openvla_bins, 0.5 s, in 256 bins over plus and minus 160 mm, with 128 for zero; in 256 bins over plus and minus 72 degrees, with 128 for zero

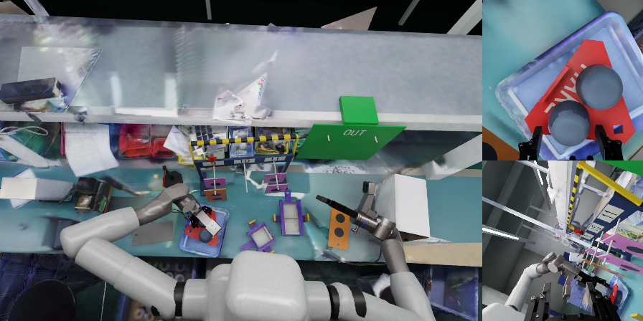R 307 146 961, -90 -44 -3, -4 1 100, 45. L -170 263 1135, 13 51 85, -69 67 -29, 69. Camera 1222, 2 -39 -92

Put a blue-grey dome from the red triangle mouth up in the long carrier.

128 128 128 128 128 128 169 127 133 137 128 127 128 176
